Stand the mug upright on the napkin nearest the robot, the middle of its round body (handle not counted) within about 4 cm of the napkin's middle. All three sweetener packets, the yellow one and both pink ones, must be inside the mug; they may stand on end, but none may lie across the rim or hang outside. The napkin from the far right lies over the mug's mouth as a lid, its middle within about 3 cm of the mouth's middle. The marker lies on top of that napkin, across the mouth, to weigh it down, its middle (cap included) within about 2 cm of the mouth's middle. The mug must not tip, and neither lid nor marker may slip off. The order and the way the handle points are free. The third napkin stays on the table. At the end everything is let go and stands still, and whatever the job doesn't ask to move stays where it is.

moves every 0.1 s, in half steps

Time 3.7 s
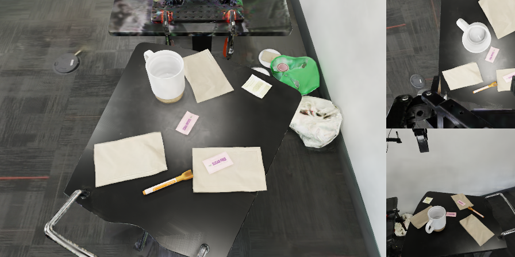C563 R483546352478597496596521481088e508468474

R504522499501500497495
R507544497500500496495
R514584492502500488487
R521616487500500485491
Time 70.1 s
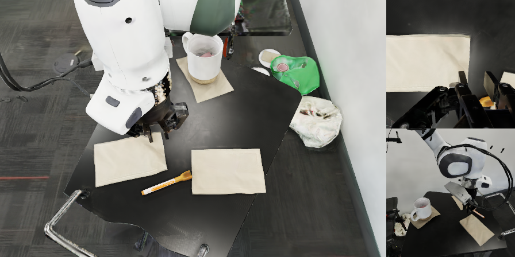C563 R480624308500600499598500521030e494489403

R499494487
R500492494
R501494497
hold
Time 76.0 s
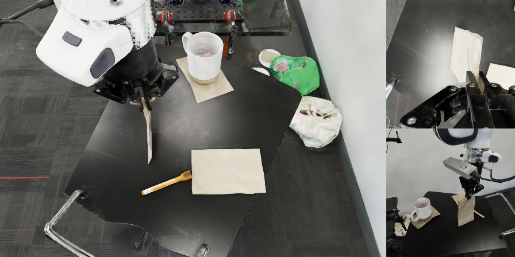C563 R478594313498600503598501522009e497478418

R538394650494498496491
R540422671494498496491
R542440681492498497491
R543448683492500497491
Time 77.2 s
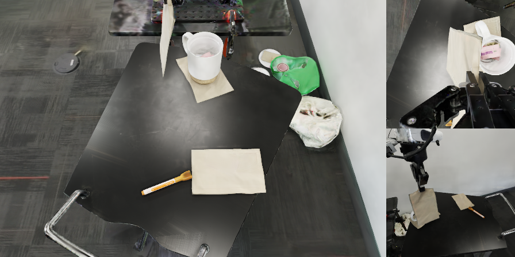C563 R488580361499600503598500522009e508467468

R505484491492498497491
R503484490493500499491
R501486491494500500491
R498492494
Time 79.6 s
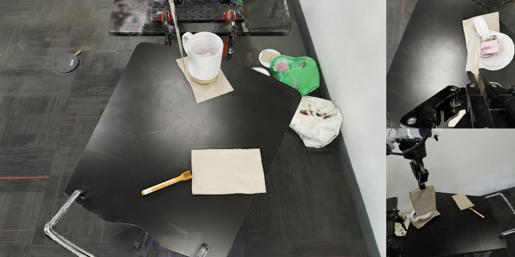C563 R489578360500600500597500523009e509467470

R575528511
R599538516
R614546521
R617550524
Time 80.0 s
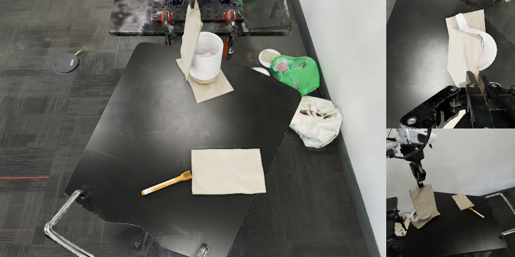C563 R500582361500600501597500523009e510467470

R607556526
R596564524
R582574523
R573582521
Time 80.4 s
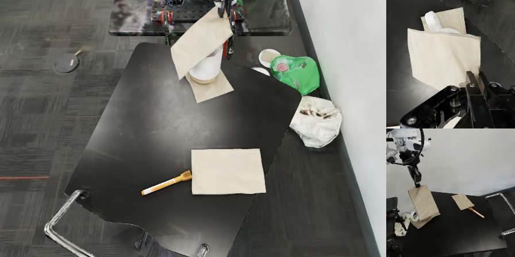C563 R517592365500600499597501524009e511467468

R559584519
R550584517
R537578513
R530572512
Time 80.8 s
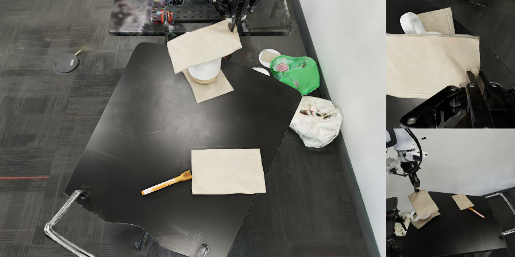C563 R523604367500600499597501523009e511467461

R521550509
R515530505
R512512502
R509504501
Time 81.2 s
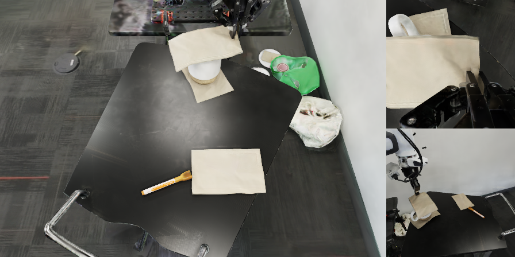C563 R524608368500600500597500523009e511467456

R509500501
R509500501
R507500501
R504500500
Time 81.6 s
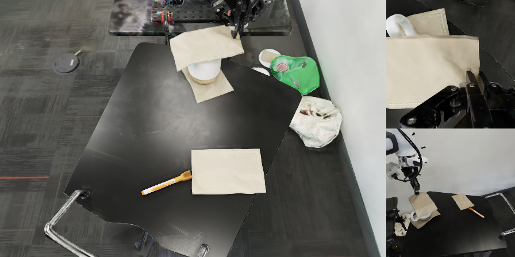C563 R525608368500600500597500522009e511467456

hold
hold
hold
hold
hold
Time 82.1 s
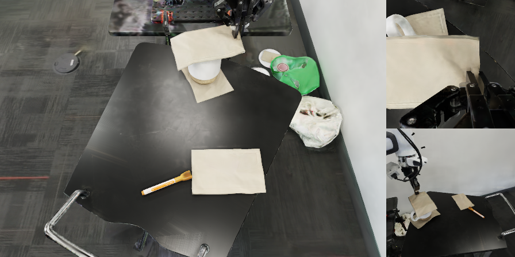C563 R526608368500600500598500522009e511467456

hold
hold
hold
hold
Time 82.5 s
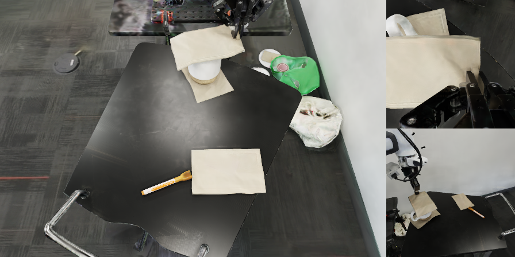C563 R525608368500600500598500522009e511467456

R500500500500500500521
R500500500500500500521
R500500500500500500521
R500500500500500500512
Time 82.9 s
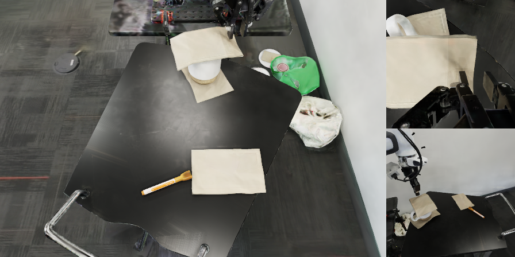C563 R525608368500600500598500522029e511467456

hold
hold
hold
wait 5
R499476496500510500500
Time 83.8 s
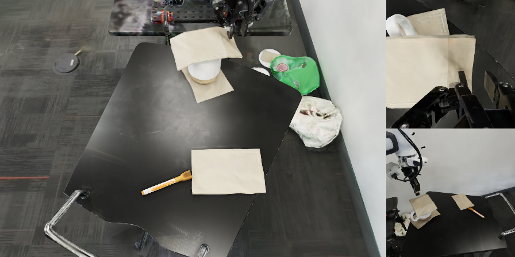C563 R525608368500600500598500522030e511467456

R498452494500522500500
R480446461500538500500
R463444433502550499500
R442462403503556501500
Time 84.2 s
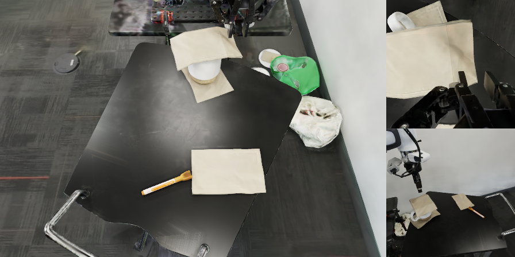C563 R523602361500600497600500504030e510467456

R427484381504560500500
R424506369506562500500
R427522361510562498500
R430528358509562496500
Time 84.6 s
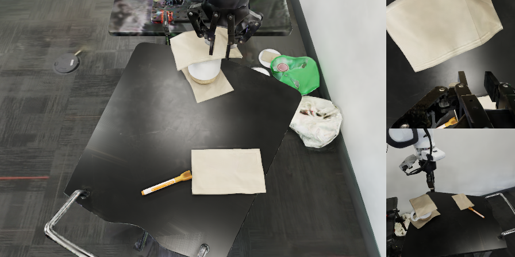C563 R512600343499600496596500473030e507468443

R433528354509560496500
R433526354509560496500
R433524354509560496500
R433532354507562497500
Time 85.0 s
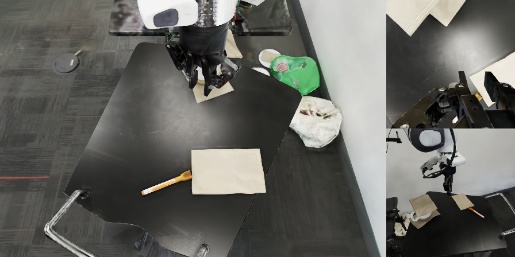C563 R502604322499600497583499444030e501474424

R434540356507562497500
R438558361507562497500
R442572366507562497500
R447582373507560497500
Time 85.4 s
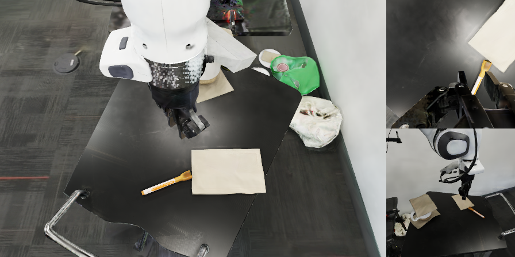C563 R491611303499600497561498421030e497485408

R451586377507558497500
R462572394506548498500
R471558410506538498500
R488532442506524498500
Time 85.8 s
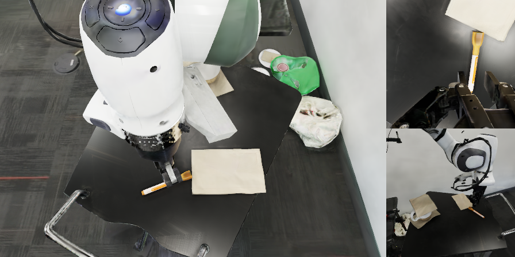C563 R484622289498600498541499409030e495498395

R497512467505514496500
R505498485505508496500
R507490497507504495500
R508490503507504495500
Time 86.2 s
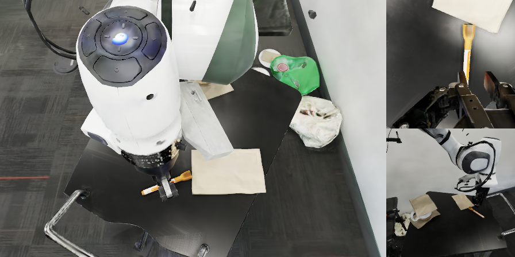C563 R483624285498600498538499407030e494502392

R509492505507502495500
R508494503504502494500
R505498502
hold
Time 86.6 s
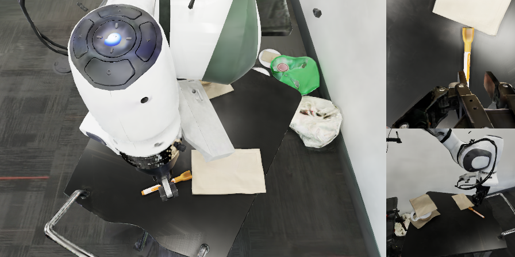C563 R484623285499600500536501407030e495502391

hold
hold
hold
hold
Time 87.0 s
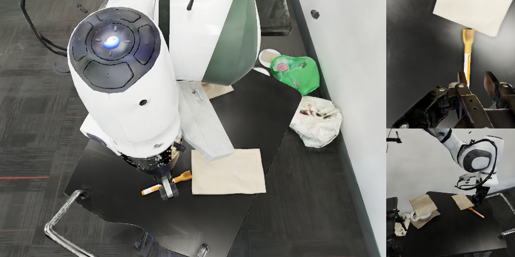C563 R484623286500600501536501407030e494502391

hold
hold
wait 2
R497526497
R496550495
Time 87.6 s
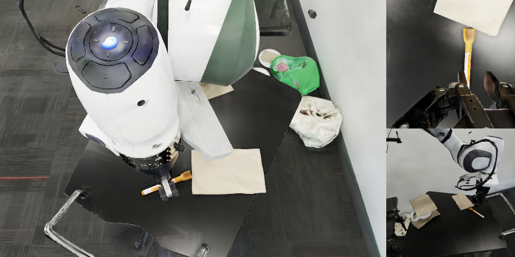C563 R484624286500600501537501407030e494503391

R495578493
R496598489498502501500
R497590488
R499574492
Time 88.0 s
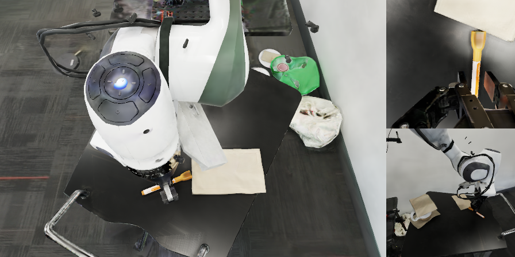C563 R483636287501600503536503407030e494509388

R500544489494502502500
R500518489494500502500
R499502487494500502500
R500500500500500500500
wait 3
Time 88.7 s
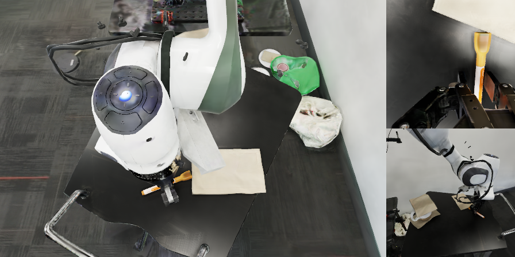C563 R483640287501600503536502407030e493511386

R501500502500500500470
R501500502500500500470
R501500502500500500473
R501500502500500500483
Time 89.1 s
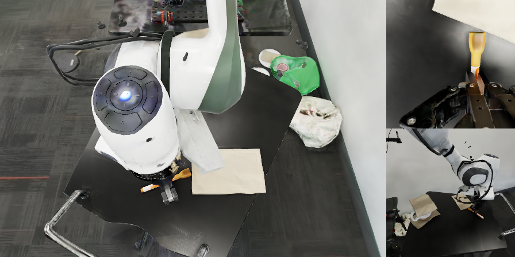C563 R483640287501600503536502407009e493511386

R501500502500500500491
R501500502500500500491
R501500502500500500491
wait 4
R501474502
R501446502
R506408521
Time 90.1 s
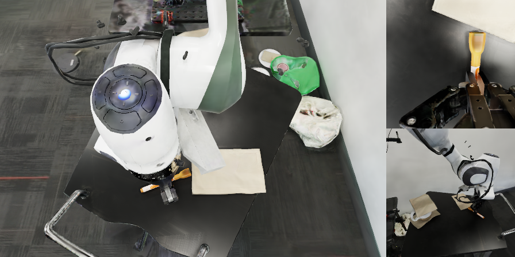C563 R483638287501600503536502407009e493509387

R513374542
R524358581
R535354615
R544362644
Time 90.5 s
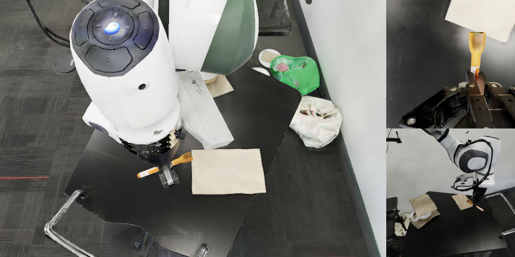C563 R485621292501600502536502407009e495497396

R547370662
R551388676
R553404686
R553430692
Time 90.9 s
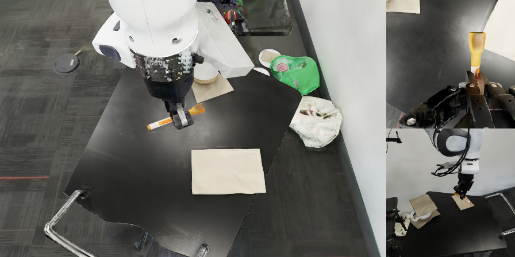C563 R492606313502600504538503407009e499480414

R555450693
R555468691494504502491
R555478687493504503491
R553482681493504503491
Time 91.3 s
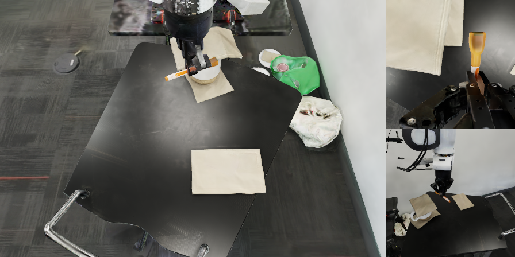C563 R499603339502600507538505408009e503470434

R551480676491504504491
R541478645491504504491
R532478619489504504491
R521480574488504503491
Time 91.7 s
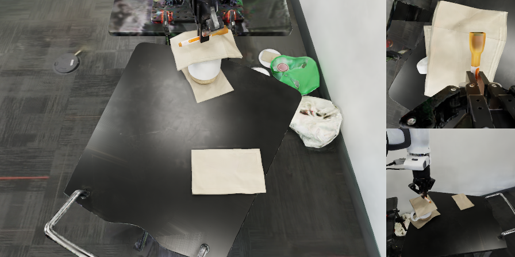C563 R505602361502600507538506408009e506467452

R510484537488504503491
R504486511490504502491
R504490499493504503491
R504492494493504503491
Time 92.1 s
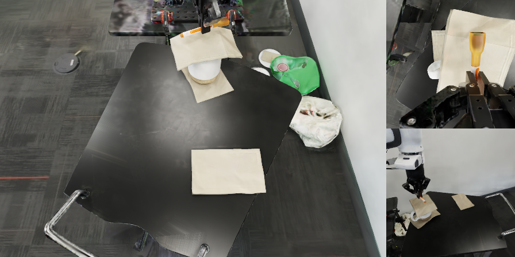C563 R506601365502600506538505407009e507466458

R503492492493504503491
R504494494494502502491
R502494499
R500496500
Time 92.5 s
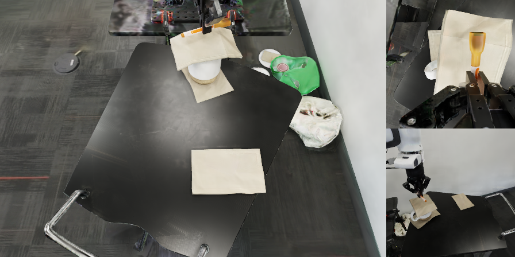C563 R506601364501600503536503407009e508466459

hold
hold
hold
hold
R497526499
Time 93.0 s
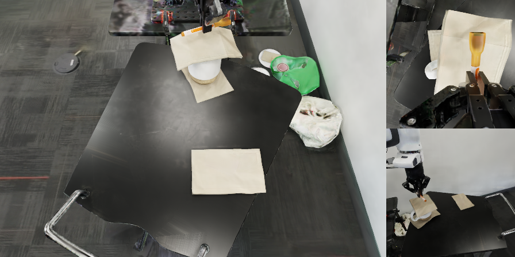C563 R506600364501600502536502407009e508466459

R497550499
R500564500
R499572498
R500556496
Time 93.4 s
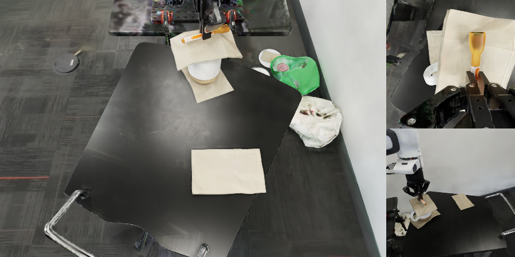C563 R507607365500600501537501407009e507466456

R500538494
R497520493
R496510491
R496506491
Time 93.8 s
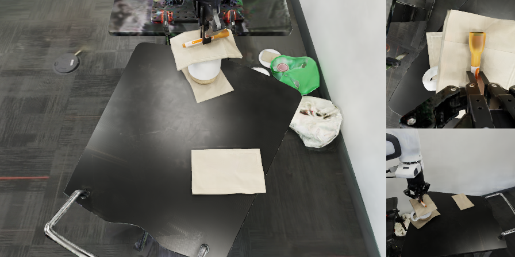C563 R507609365501600502537502407009e507467452

R496506491
R496506491
R497506493
R497506493
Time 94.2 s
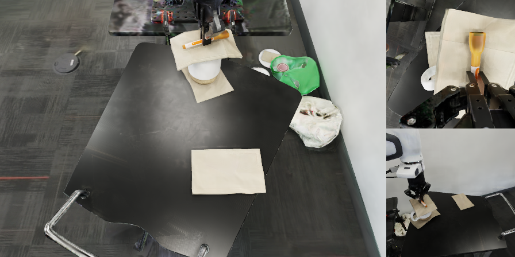C563 R507610364501600503537502407009e507467451

R497504497
hold
hold
hold
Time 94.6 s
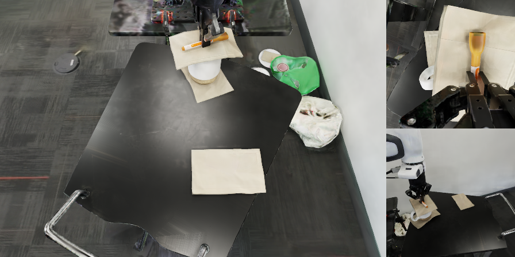C563 R506611364501600503536503407009e507467450

R501498502500500500519
R501498502500500500519
R501498502500500500518
R501498502500500500509
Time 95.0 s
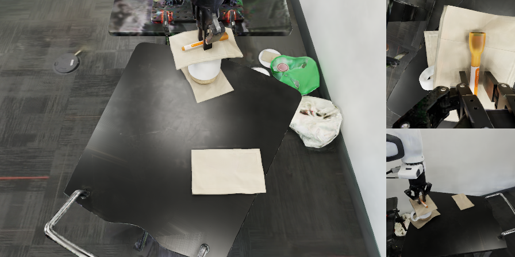C563 R506611364501600503536503407028e507467450

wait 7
R499472503
R499446503
R499406503
R500374504
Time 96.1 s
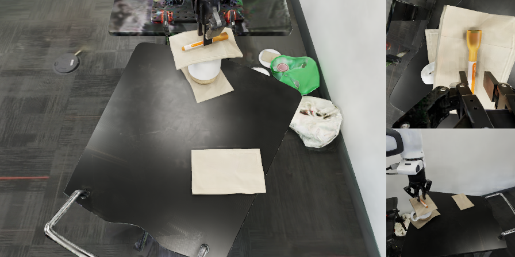C563 R506604363500600503536503407028e507467455

R502372506
R503384507
R506424510
R509460512
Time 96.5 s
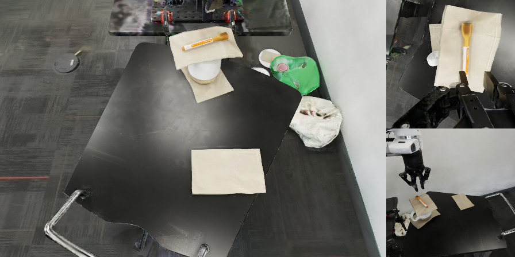C563 R505589363498600502536502407028e509467467

R508486510502500495500
R510500509504498494500
R509502507504498494500
R511502506504498494500
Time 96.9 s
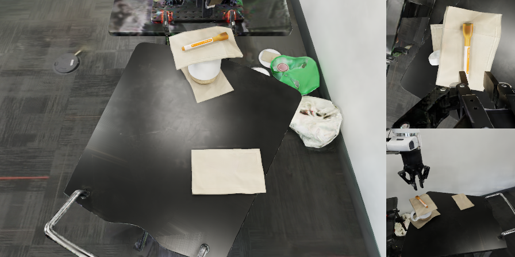C563 R505588363499600502536502407028e509467469

R509502505502498495500
R507500501
R504500500
hold
